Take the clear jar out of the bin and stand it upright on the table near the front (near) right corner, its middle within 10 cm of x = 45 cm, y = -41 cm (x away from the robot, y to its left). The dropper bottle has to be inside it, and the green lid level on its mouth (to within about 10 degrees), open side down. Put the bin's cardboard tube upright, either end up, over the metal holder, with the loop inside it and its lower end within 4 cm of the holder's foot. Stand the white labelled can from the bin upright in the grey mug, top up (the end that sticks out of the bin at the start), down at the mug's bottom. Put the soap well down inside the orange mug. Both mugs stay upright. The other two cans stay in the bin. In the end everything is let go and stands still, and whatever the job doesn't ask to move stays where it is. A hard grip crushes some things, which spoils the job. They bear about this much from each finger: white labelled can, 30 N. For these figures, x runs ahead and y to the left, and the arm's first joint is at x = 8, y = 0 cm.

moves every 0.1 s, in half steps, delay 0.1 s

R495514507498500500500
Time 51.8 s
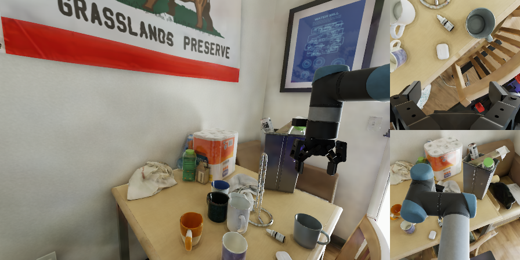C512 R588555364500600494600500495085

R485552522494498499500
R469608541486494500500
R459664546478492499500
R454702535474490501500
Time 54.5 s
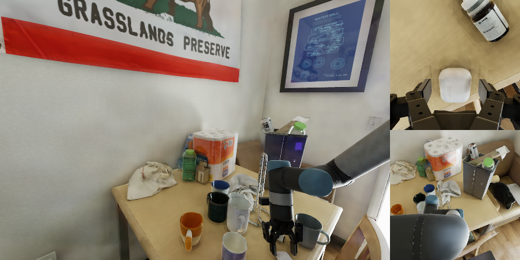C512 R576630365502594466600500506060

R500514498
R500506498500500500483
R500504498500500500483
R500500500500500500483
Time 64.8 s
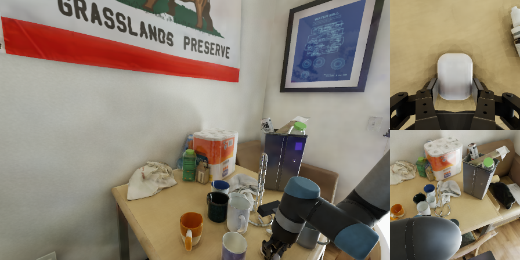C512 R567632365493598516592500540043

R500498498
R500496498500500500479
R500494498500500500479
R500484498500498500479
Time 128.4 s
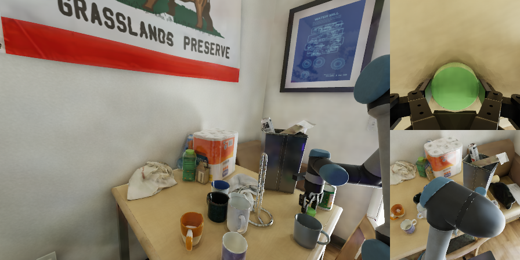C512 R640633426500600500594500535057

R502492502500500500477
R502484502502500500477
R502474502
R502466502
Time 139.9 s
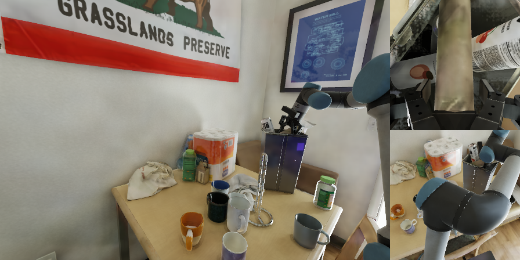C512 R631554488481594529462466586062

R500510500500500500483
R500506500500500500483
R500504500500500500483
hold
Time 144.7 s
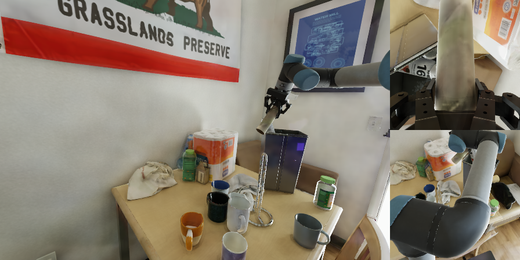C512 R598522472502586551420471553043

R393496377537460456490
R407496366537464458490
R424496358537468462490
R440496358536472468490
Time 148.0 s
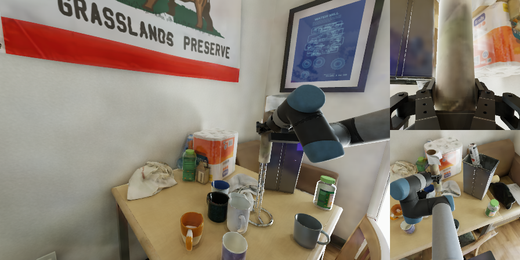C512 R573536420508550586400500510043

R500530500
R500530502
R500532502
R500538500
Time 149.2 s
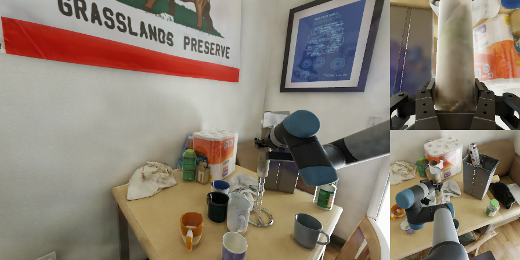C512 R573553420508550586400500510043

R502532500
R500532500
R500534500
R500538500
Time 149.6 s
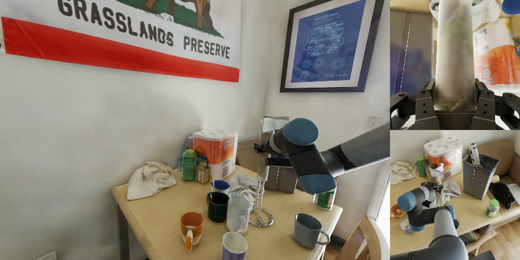C512 R573558420508550586400500510043

R500538500
R500538500
R500530500
R502530500
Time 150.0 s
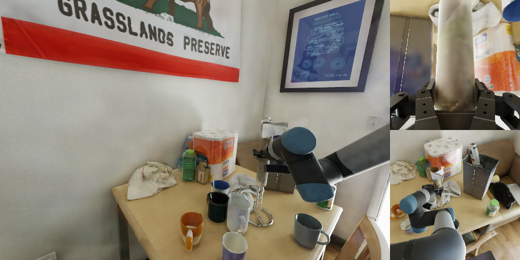C512 R573564420509550586400500510043

R502532500
R500538500
R500538500
R500538500
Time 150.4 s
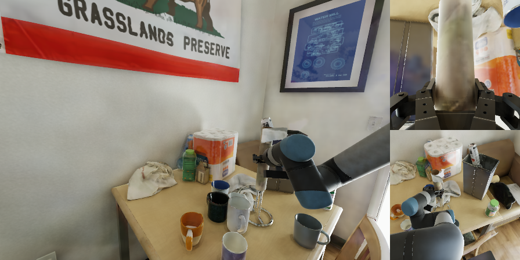C512 R573569420509550586400500510043

R500530500
R500530500
R500532500
R500538500
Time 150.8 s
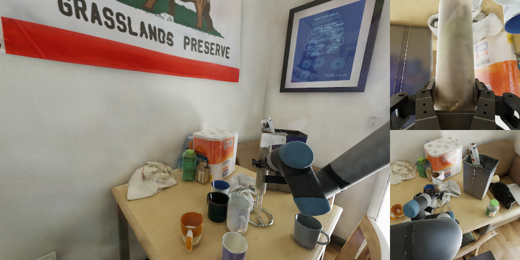C512 R573575420509550586400500510043

R500536500
R500538500
R500532498
R502532498
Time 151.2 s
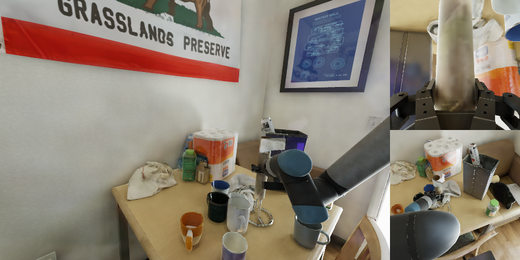C512 R573580420509550586400500510043

R502532500
R500538500
R500538500
R500538498
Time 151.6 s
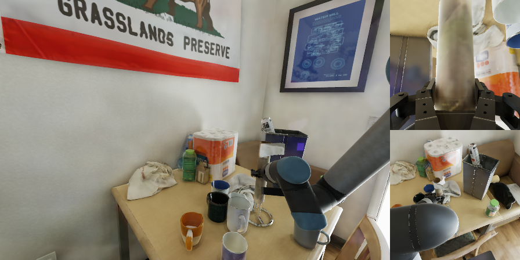C512 R573585420509550586400500510043

R500532500
R500532500
R500532500
R500536498
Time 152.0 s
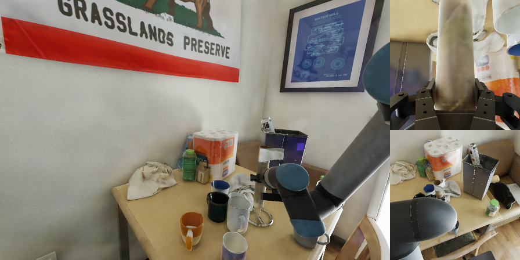C512 R573590420509550586400500510043

R500536498
R502538498
R500530500
R500520500
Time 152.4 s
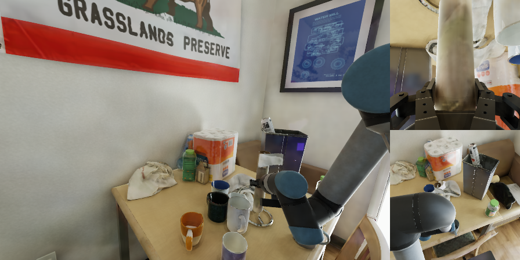C512 R573597420509550586400500510043

R500510500
R500506500500500500521
R500506500500500500521
R500504500500500500521
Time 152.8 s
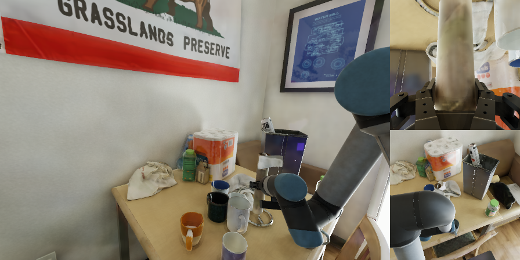C512 R573598420509550586400500510047

R500504500500500500513
hold
hold
hold
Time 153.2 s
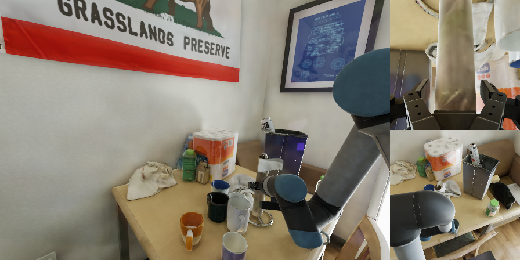C512 R573598420509550586400500510064

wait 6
R499494490
R499488478
R497482470
R497482471
R497482471
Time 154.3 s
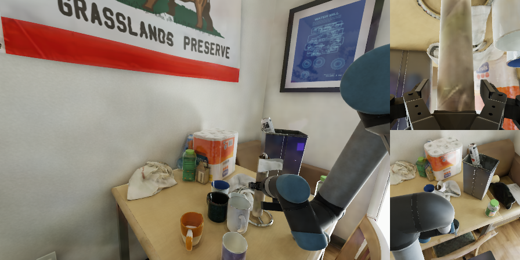C512 R573596416509550586400500510064

R497482471
R497480470
R497480473
R498476480
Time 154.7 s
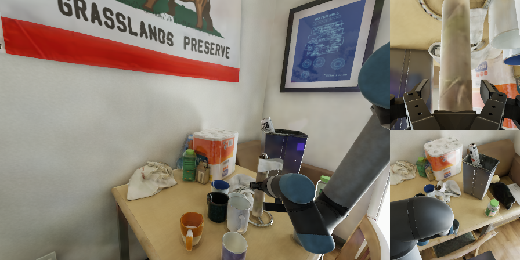C512 R572593412509550586400500510064

R498470486
R499466488
R499470490
R499470492
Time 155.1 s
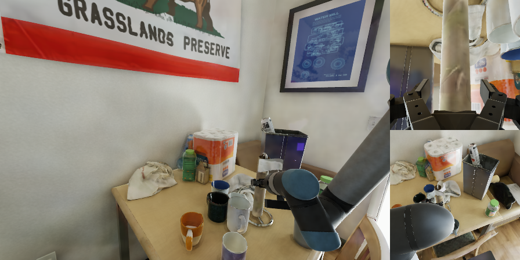C512 R572588409509550586400500510064

R499468494
R499464494
R499464494
R498476496
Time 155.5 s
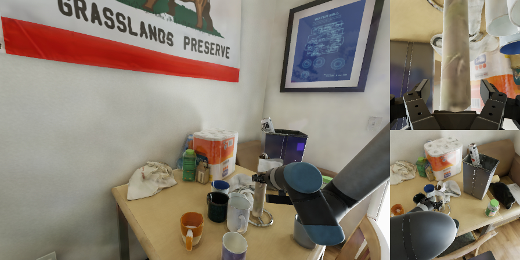C512 R572583408509550586400500510064

R500488498
hold
hold
R498496496498498498500
R496492485494498495500
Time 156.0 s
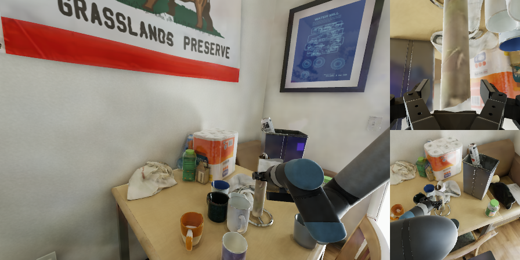C512 R572581408509550586400500510064

R493488471489494491500
R493484457483492488500
R496480445480490486500
R501480436480490484500
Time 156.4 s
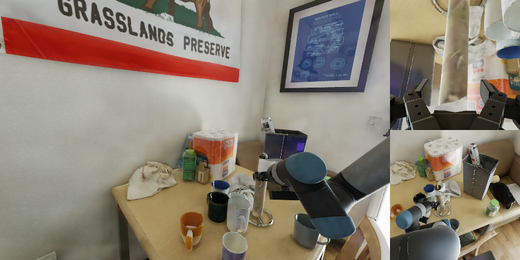C512 R571579403509556582400507506064

R506482432480490484500
R508486434482492484500
R508488447485494486500
R506494462491496491500
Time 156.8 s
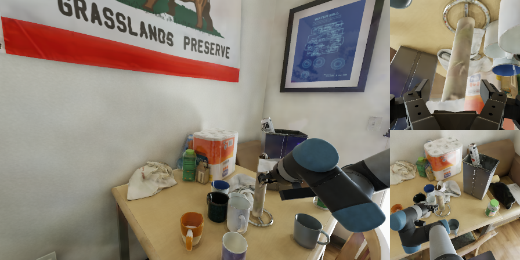C512 R572576391511565575402517499064

R504496482
R501500494
hold
hold
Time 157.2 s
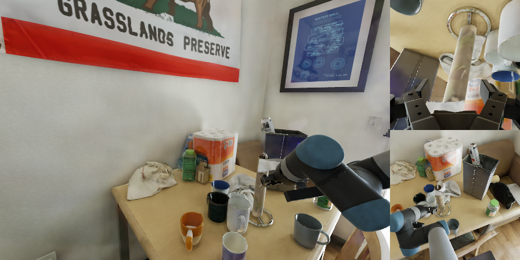C512 R573576388512567573402520497064

hold
R513498506498500496500
R548492524494506481500
R595484547488512464500
R638474560480516449500
R666464559472518444500
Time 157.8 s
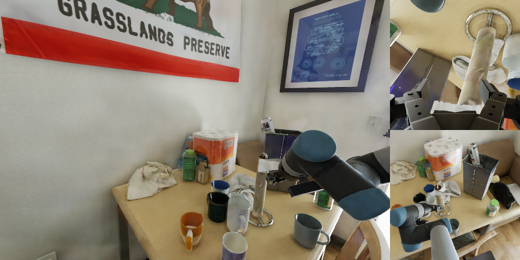C512 R587574395528568568407538501064

R676456546466518444500
R668452529466516450500
R639458514469512458500
R592470507479508473500
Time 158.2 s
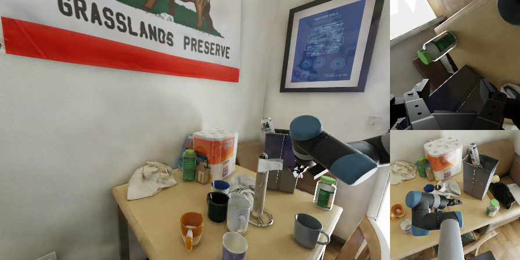C512 R617566401556567549425566497064

R542484503489506489500
R512492501
R502496500
hold
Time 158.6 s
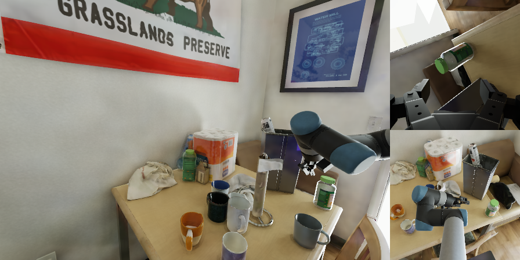C512 R622565401561566544428569496064

hold
R497492512502500502500
R485480545503498506500
R469460593506496515500
R458440642508496521500
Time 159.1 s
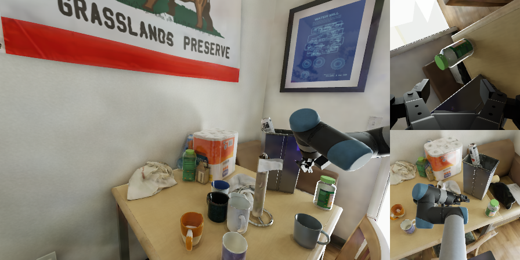C512 R619561408558567546425566496064

R449424679511494527500
R448416703513492530500
R451410718515488530500
R459408721517488528500
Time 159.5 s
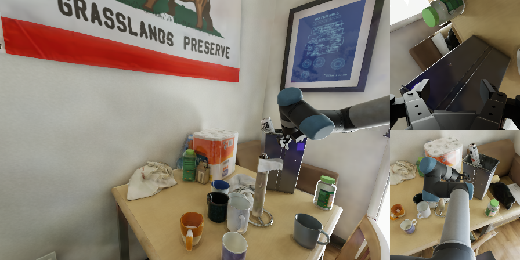C512 R610546443543572554415552497064

R467410714519486526500
R478420693518486522500
R487432662516488518500
R492450624513490514500
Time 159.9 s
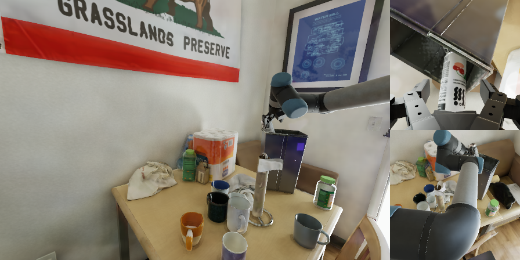C512 R606532476528571564409541495064

R497470576509494509500
R498490534
R501500508
R500504502
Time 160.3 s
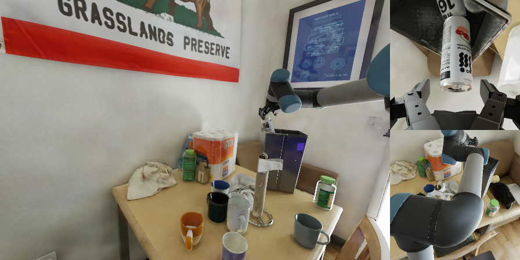C512 R605526488522569569407536494064

R500504502
R500504502
hold
hold
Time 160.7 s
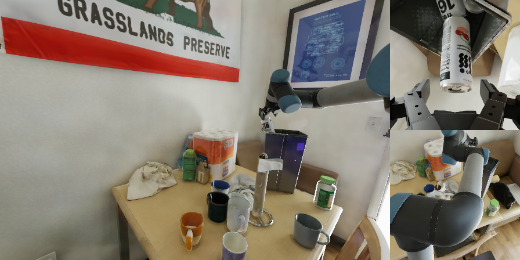C512 R605526489522569569407536494064

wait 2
R501508508498500500506
R502516516498500500506
R506522521498500502506
R506522521
R508520521
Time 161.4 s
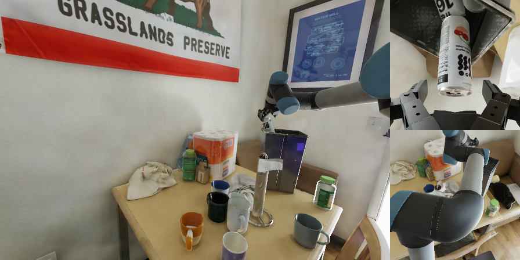C512 R605529491522570568407536494070

R505520523
R508520521
R508522521
R508522519
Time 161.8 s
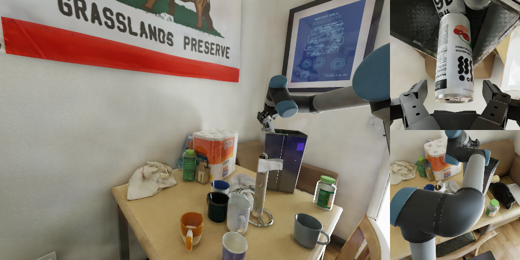C512 R607533495522570568407535494070

R508522521
R506520521
R508520521
R504514517
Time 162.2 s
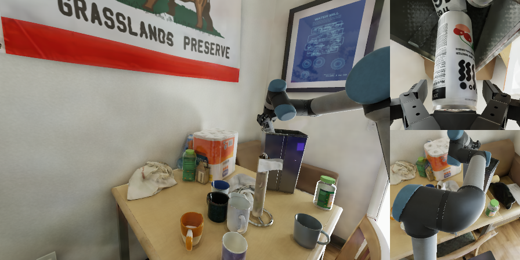C512 R608537499522570568407535494070

R505510511
R502504504500500500485
R502502502500500500485
R500502500500500500485
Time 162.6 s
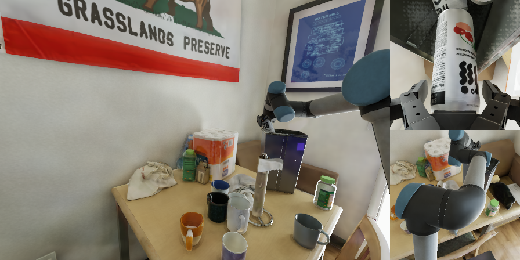C512 R608538501522570568407535494056

hold
R500500500
hold
R498498500
R498496500
R494486501
R490476503
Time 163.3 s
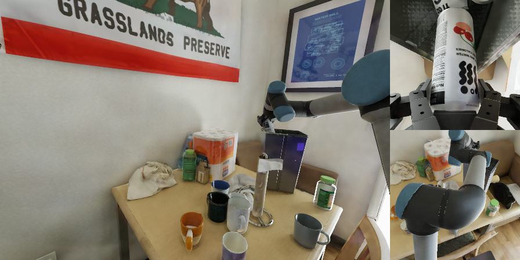C512 R608538501522570568407535494055

R485468504
R486470502
R486470502
R486470502
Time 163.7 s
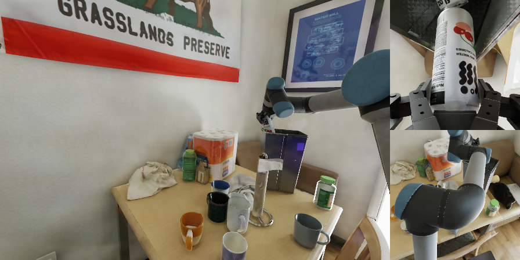C512 R607533502522570568407535494055

R485466504
R485468504
R485470504
R484470502
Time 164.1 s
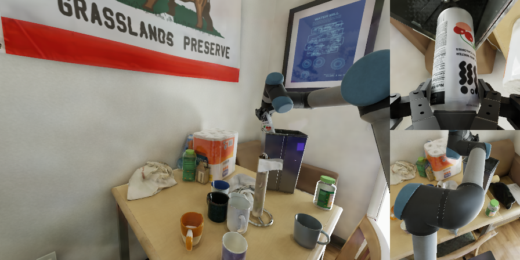C512 R605528502522570568407535494055

R484470502
R484470502
R485470504
R485470504
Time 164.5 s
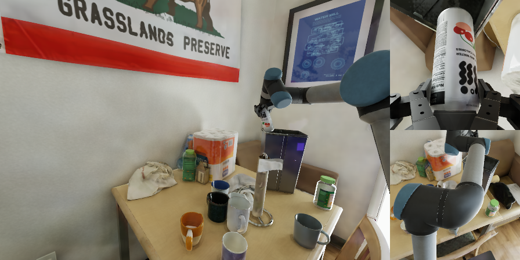C512 R603522503522570568407535494055

R486470502
R484472502
R488482501
R492492501
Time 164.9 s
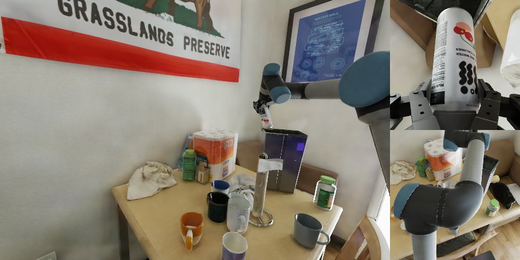C512 R600517504522570568407535494055

R496498500
R496498500
hold
hold
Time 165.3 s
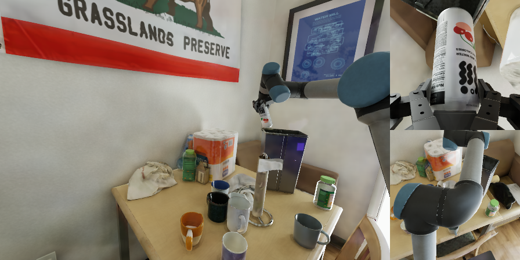C512 R600517504522570568407535494055

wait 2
R499500492500502500500
R498496468502508502500
R498492429501516506500
R501486389505524509500
R502486357507528511500
R507492330511534513500
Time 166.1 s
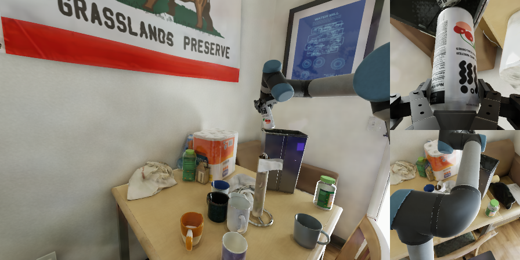C512 R600516487528570566405531507055

R514500308510538515500
R524512293515540514500
R530524288517540514500
R538536289519538512500
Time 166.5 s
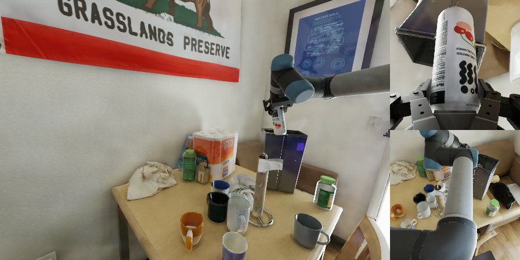C512 R603518451538567564408521532055

R543544298519536512500
R546550312519534510500
R545554336519530510500
R540550364517524508500
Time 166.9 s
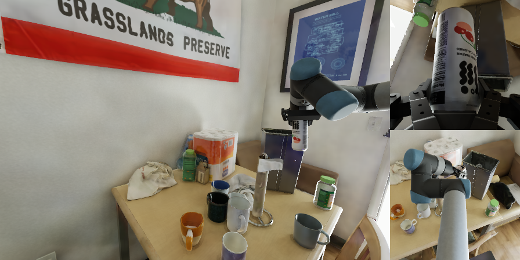C512 R610526420546564562415512551055

R532542399513518506500
R519526438509510505500
R509512473504504502500
R503502492
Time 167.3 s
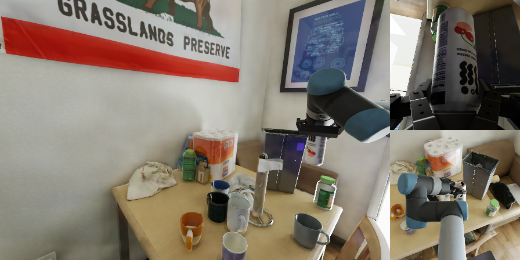C512 R615533403550561562420504560055

hold
hold
hold
R494530495500502502500
R478606485500504504500
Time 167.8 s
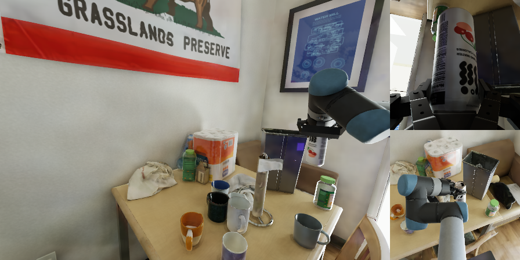C512 R615533402550561562420504560055

R464694462499508508500
R464742429499510508500
R478724409499512508500
R491654422500508504500
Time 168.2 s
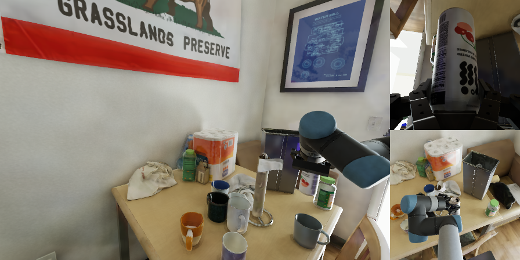C512 R610566394550563559423501564055

R499570460
R501518488
hold
hold
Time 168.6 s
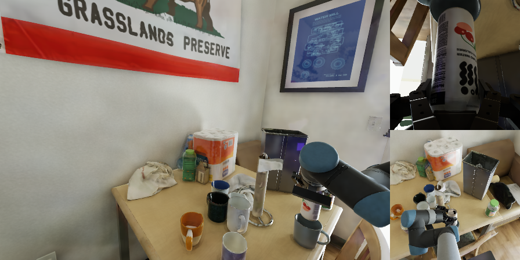C512 R609580387551564558425500566055

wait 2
R500510500
R500520502
R500530502
R500530500
R500530498
